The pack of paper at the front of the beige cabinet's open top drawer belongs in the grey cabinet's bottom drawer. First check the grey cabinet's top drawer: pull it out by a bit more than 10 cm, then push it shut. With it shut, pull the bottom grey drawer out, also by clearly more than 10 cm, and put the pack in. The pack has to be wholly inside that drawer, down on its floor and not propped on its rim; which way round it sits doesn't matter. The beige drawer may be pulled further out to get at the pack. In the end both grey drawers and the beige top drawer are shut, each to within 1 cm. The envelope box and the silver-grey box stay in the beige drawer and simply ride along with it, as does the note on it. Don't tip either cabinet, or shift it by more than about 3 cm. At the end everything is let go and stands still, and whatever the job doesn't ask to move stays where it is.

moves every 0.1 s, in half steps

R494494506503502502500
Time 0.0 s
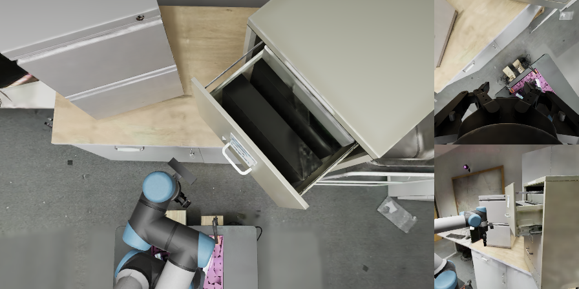C580 R460783260500600500575500434085

R490486512508502505500
R474466531520506513500
R460448548530508519500
R438418572548512528500
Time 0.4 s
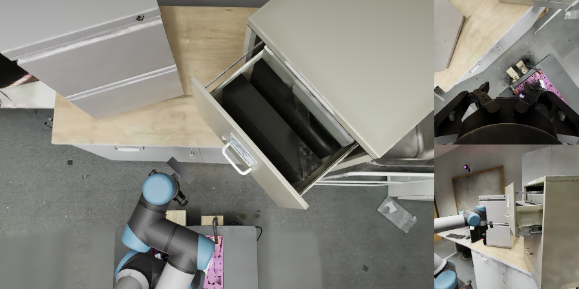C580 R457780263496600507574508433085

R423396591560514536500
R411376607570518542500
R404362614577520547500
R402352618579520550500
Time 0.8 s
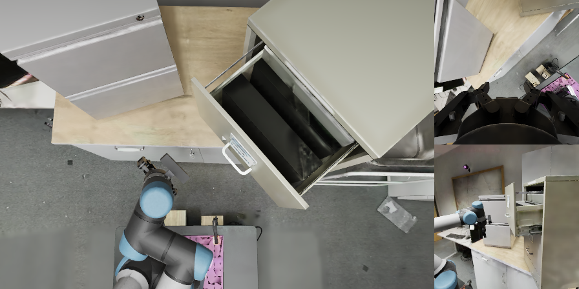C580 R449769273483594530567533434085

R401348619581520551500
R404348614581518551500
R406348611581518551500
R411354602576516548500
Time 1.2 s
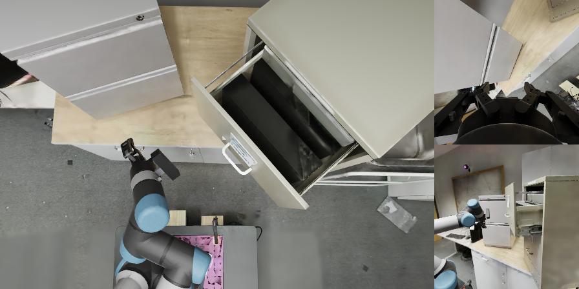C580 R436748290469569565549570448085

R417360594572514548500
R424370587566512545500
R430378581563510542500
R434382579561510541500
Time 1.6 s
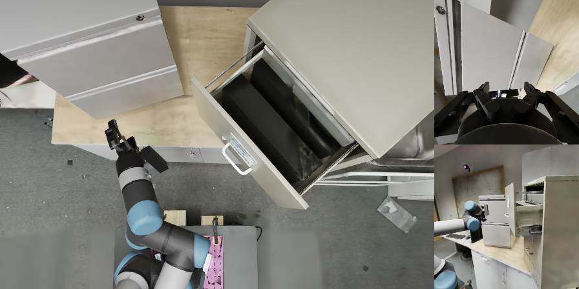C580 R428731302464541584532590470085

R435384580561510541500
R434378586562512544500
R432372592565512546500
R428364601567512547500
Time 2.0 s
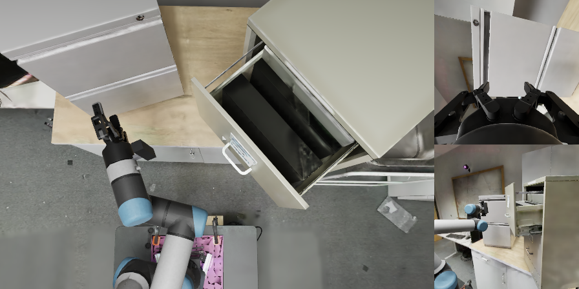C580 R420716312464511592515599494085

R425358611570512547500
R428370606561512541500
R434384600555510537500
R447412580539508527500
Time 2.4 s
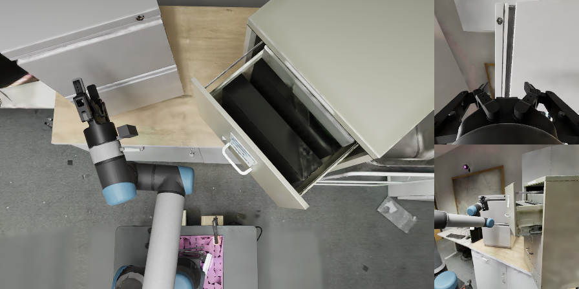C580 R412700325469481593498598520085

R459436561529506521500
R473460539518504513500
R482478524509502508500
R490490512504500505500
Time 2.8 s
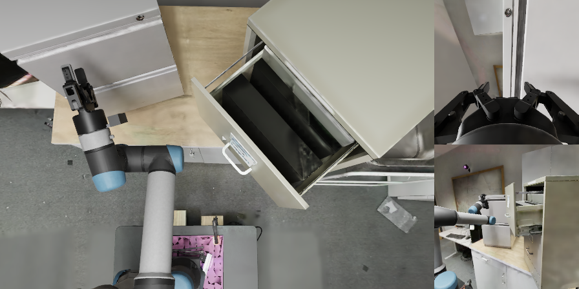C580 R408693331473470591492595529085

R495498508
R497502505
R498502503
hold
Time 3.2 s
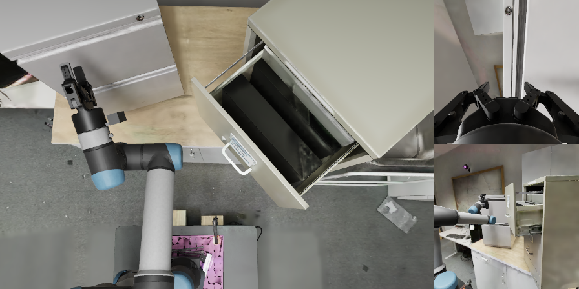C580 R408693332473469591491595530085

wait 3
R497494512
R494486525
R488476545
R484466559
R482468562
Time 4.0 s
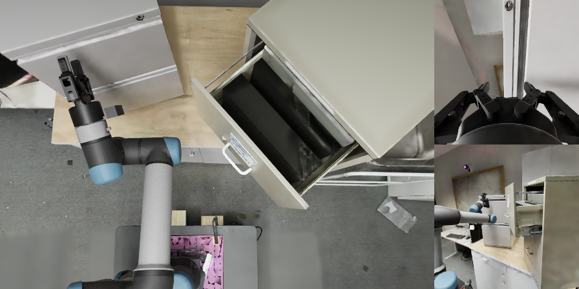C580 R406690336473469591491595529085

R483472560
R483478553
R484484547
R488488537
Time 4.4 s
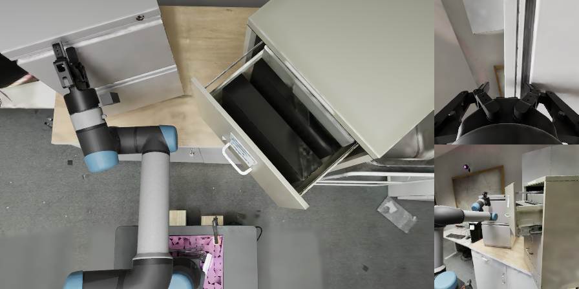C580 R404688343473469591491595529085

R492492528
R495488518
R497486512
R498482506
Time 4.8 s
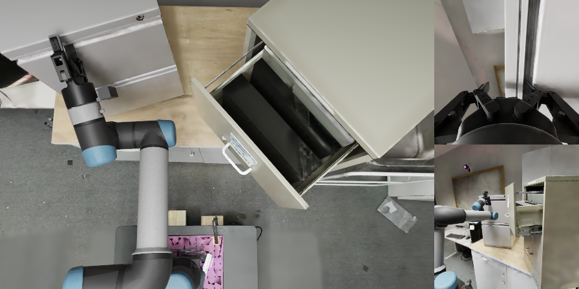C580 R403686345473469591491595530085

R500480504
R500482500
R500486500
R500490496
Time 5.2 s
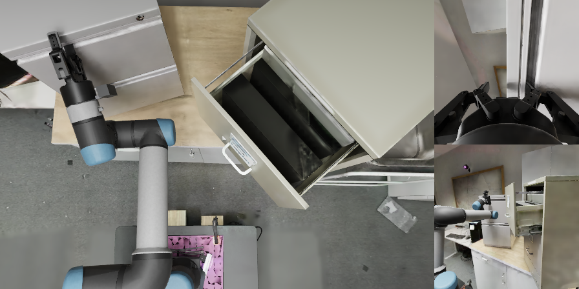C580 R403685346472470591491595529085

R503490492
R506490483
R508490472
R513490456
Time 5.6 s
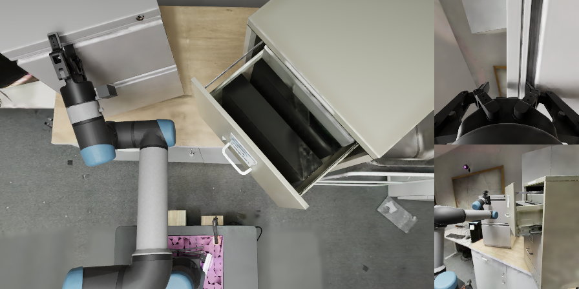C580 R403685345473470591491595528085

R518488442
R525488419
R531490399
R537490379
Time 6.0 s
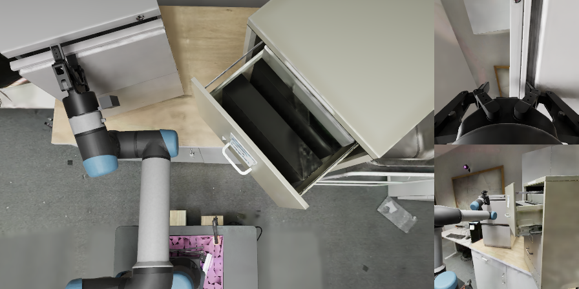C580 R406685338473471592491596528085

R540490366
R539490371
R537490379
R529490402
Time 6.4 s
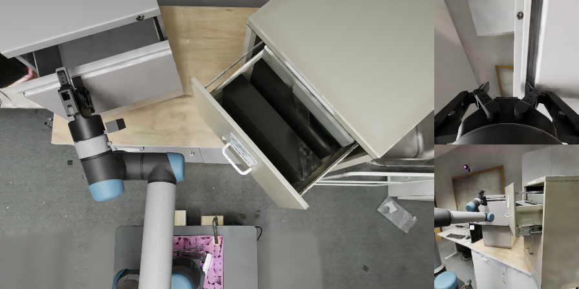C580 R410685324473471592491596528085

R522490424
R514490448
R508490465
R506490475
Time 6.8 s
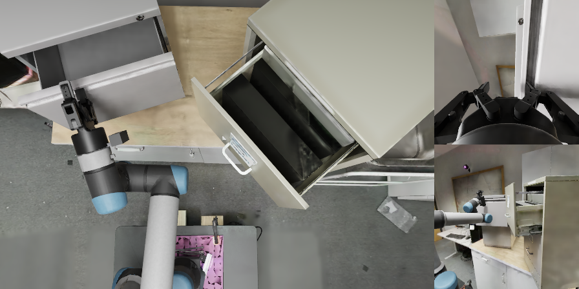C580 R412685317473470592491596528085

R504490483
R501490487
R501490491
R500490493
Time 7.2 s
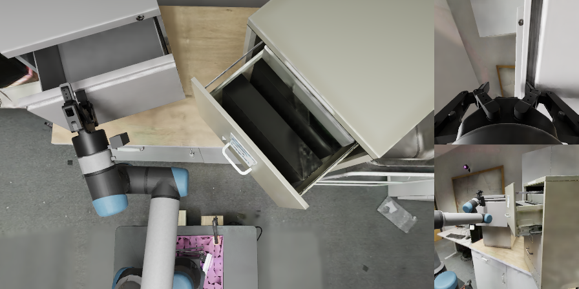C580 R413685316473470592491596528085

R500490493
R500490493
R499492497
R498494499
R494494513
R490494527
R481494552
R474494574
R468494596
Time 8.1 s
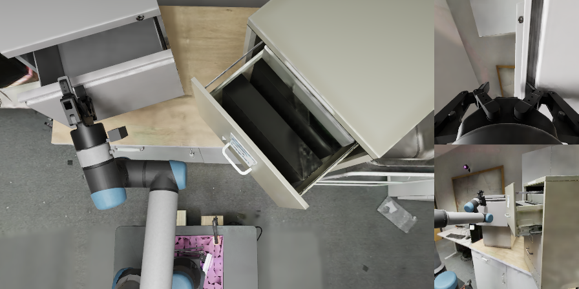C580 R411685321473470591491595529085

R464494610
R462494616
R463494618
R467494605
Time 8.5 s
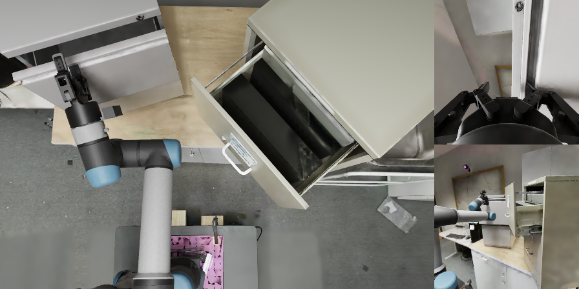C580 R407685335472470591491595529085

R471494591
R477494570
R482494555
R488500537
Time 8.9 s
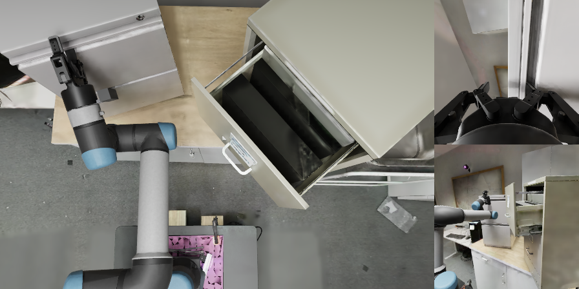C580 R404685344472470591491595529085

R492504523
R496508514
R497514508
R499516502
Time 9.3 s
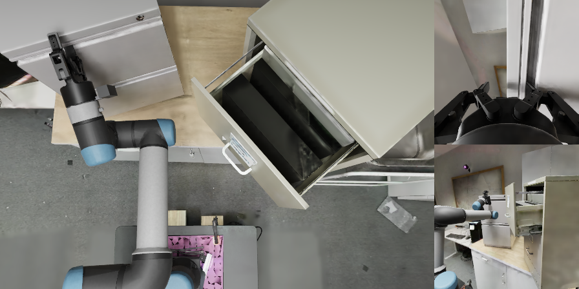C580 R403685345473469591491595530085

R501518498
R503520488
R507522478
R511522467
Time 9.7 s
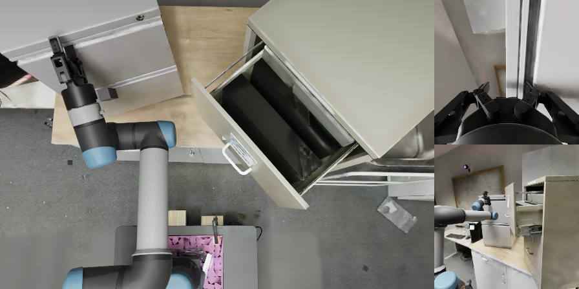C580 R404686344473469591491595530085

R515522457
R515546457
R513572461
R511618467
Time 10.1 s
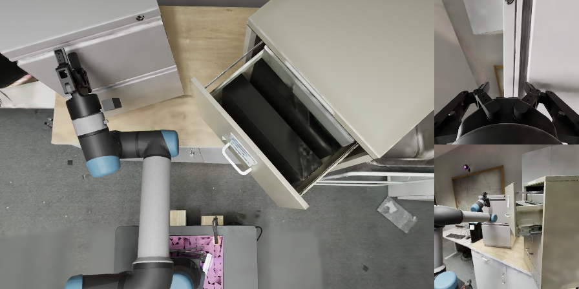C580 R405691339473469591491595530085

R510656469
R509692475
R507718478
R505734484
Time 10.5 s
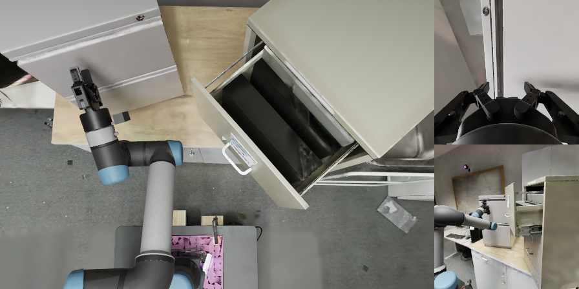C580 R406711335473469591491595530085

R504744490
R503748495
R501748498
R502730501
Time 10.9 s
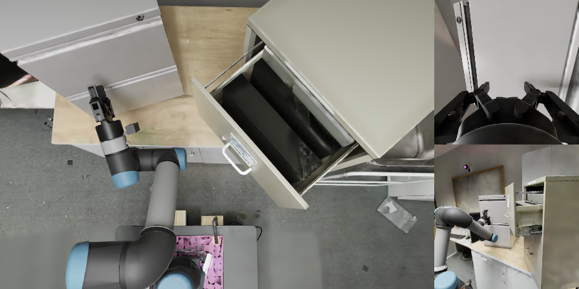C580 R407739334473468591491595530085

R502712501
R502668501
R502630501
R499588502
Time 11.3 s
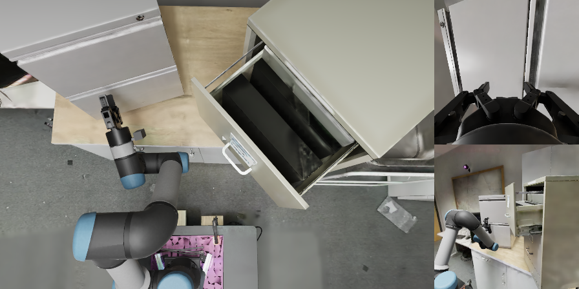C580 R407760334473468591491595530085

R501556503
R501534503
R501522503
R501514503
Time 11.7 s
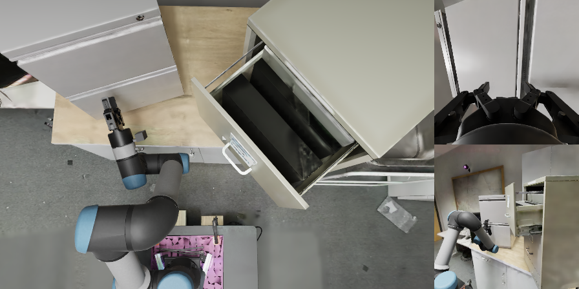C580 R407764334473469591491595530085

R501512503
R501510503
R499506502
hold
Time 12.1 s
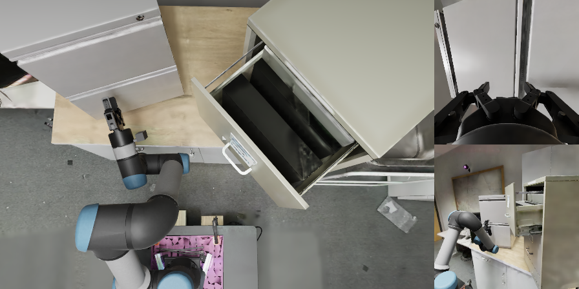C580 R407765334473469591491595529085

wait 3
R498496506
R497494512500498500500
R493490522
R491488530
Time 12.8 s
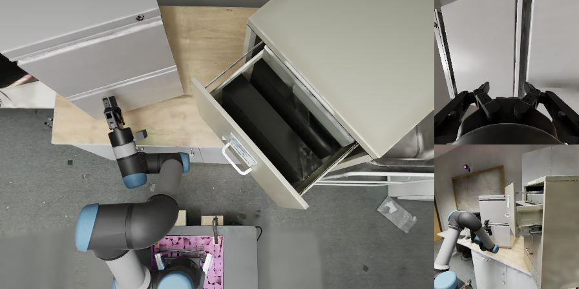C580 R406765336472470591491595529085

R487486539
R485484545
R484484544
R485484543
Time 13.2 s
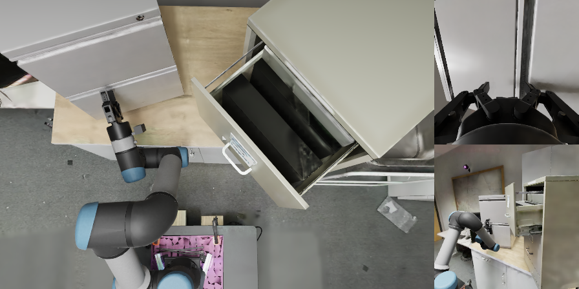C580 R405764340472470591491595529085

R487486535
R492488528
R494486520
R497482512
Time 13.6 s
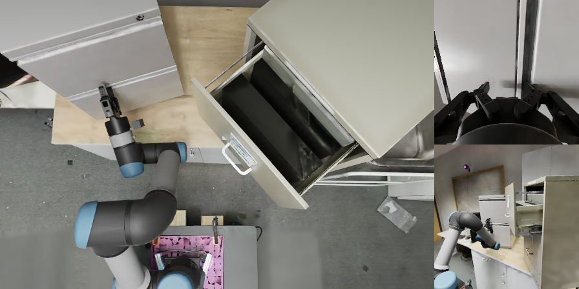C580 R404763344472470591491595529085

R497478508
R498474503
R500476500
R499478497
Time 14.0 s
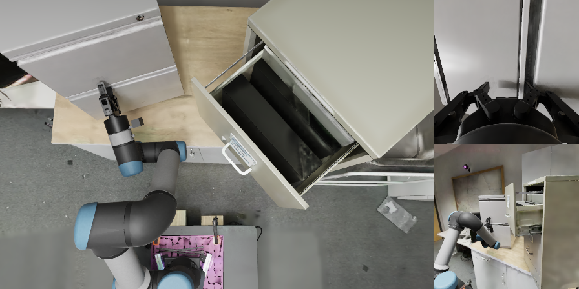C580 R404761345472470591491595528085

R500482496
R502486494
R504486483
R506486475
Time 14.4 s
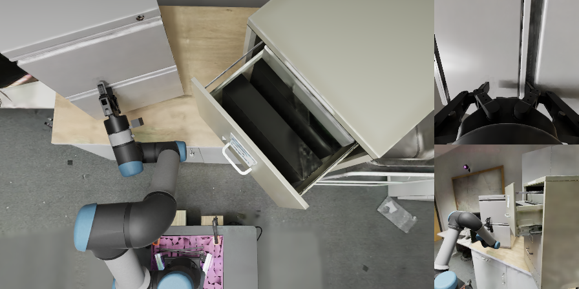C580 R404761344472471591491596528085

R512486458
R516488444
R524488418
R530488396
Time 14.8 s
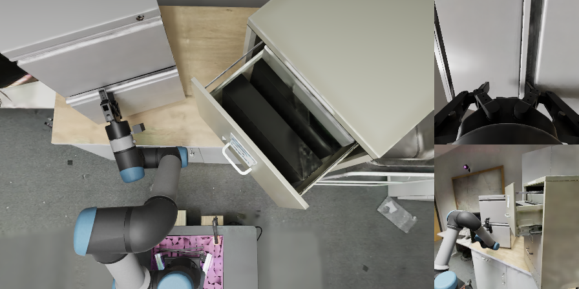C580 R406761338472471591491596528085

R539488375
R543488361
R545488351
R547488347
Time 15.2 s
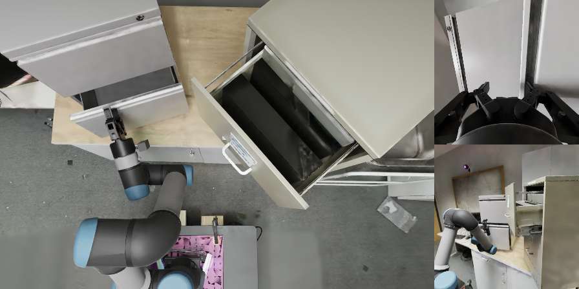C580 R410761323472471591491596528085

R548488346
R548488346
R542490359
R539490371
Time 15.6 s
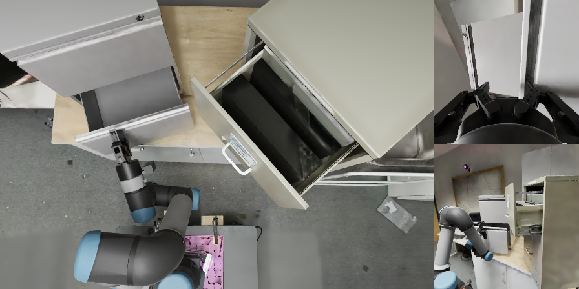C580 R416761306472471591491596528085

R529490398
R523490422
R514490448
R509490468
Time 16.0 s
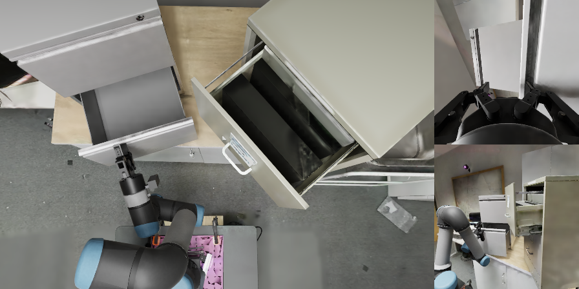C580 R419761296472471591491596528085

R503490481
R500490488
R500490493
R500490493
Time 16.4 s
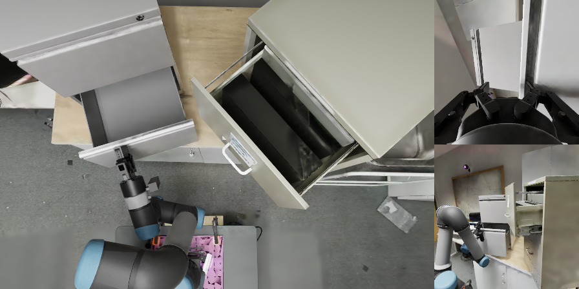C580 R419761295472471591491596528085

R499490494
R499490494
R499496494
R499500494
R500506493
R500510493
R502512489
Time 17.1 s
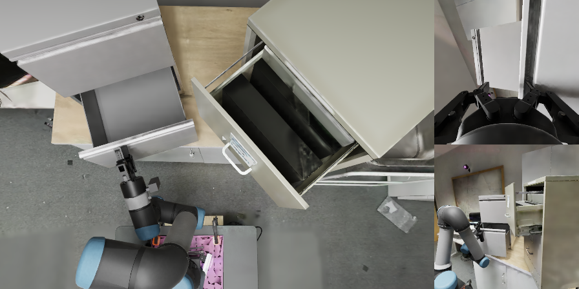C580 R419761294472470591491595529085

R505512484
R508510477
R510508469
R513504461
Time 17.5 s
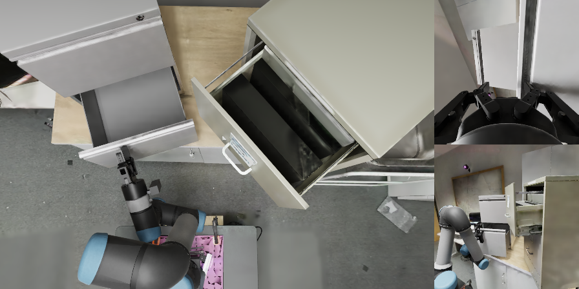C580 R420763292472470591491595529085

R513500456
R513486465497498498500
R511474479492498497500
R514454490486500496500
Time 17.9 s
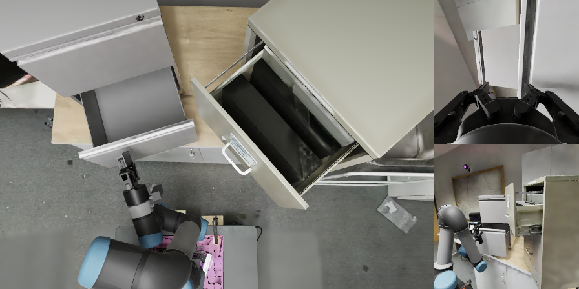C580 R422762288471471591491596527085

R515438498480500494500
R521420504474502493500
R525410506471504493500
R531400508468506494500
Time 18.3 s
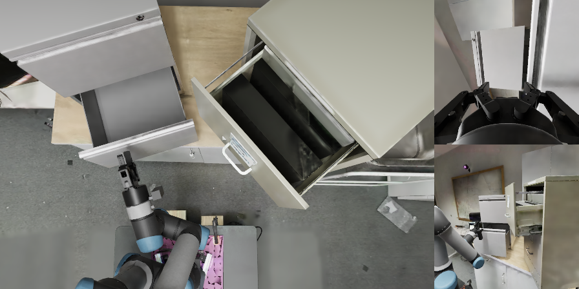C580 R424754289471482594494598517085

R537394509468508494500
R546386510467514496500
R554380508466518497500
R567372507464526501500
